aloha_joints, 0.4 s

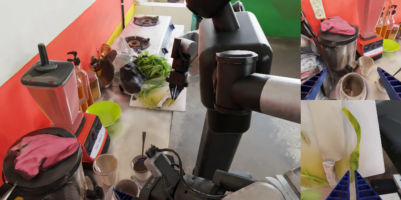R joints 21 -70 11 -140 -58 59 59, 166 -238 35, 10 26 -96, -94 35 0, 12. L joints 87 59 49 -124 11 -41 32, 246 409 303, 88 -39 -28, -41 -91 -1, 103. Camera 138 718 823, 12 -75 -64, -99 -16 -1
[1.513, 1.034, 0.860, -2.169, 0.185, -0.719, 0.557, 1.00, 0.374, -1.227, 0.185, -2.436, -1.005, 1.032, 1.033, 0.11]

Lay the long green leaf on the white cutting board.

[1.513, 1.034, 0.860, -2.169, 0.185, -0.719, 0.557, 1.00, 0.399, -1.208, 0.202, -2.405, -0.977, 1.000, 1.006, 0.25]
